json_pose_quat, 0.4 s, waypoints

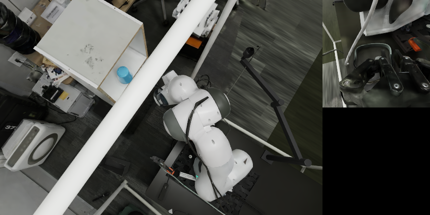R 172 -175 17, -85 29 -44, 32 95 1, 25. Camera 278 40 1224, 10 -14 -99, -82 -58 0
{"arm": {"position": [0.172, -0.175, 0.017], "rotation": [0.520, -0.133, -0.839, -0.089], "gripper": 0.025}}

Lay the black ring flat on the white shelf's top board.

{"arm": {"position": [0.167, -0.164, 0.004], "rotation": [0.508, -0.153, -0.843, -0.090], "gripper": 0.026}}
